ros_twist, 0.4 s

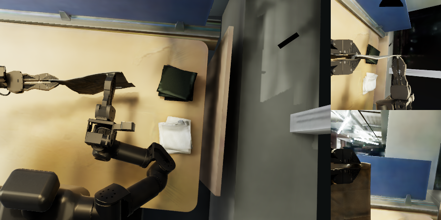R 493 -170 370, 99 -2 -12, -12 -9 -99, 9. L 465 70 320, 18 -92 -34, -98 -19 0, 9. Camera 249 -408 1435, 13 1 -99, 9 -100 0

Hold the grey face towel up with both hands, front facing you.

right_twist: {linear: {x: 0.002, y: -0.003, z: -0.028}, angular: {x: 0.11, y: 0.02, z: 0.00}}
right_gripper: {position: 0.000}
left_twist: {linear: {x: -0.007, y: 0.003, z: 0.001}, angular: {x: 0.12, y: 0.03, z: 0.00}}
left_gripper: {position: 0.000}
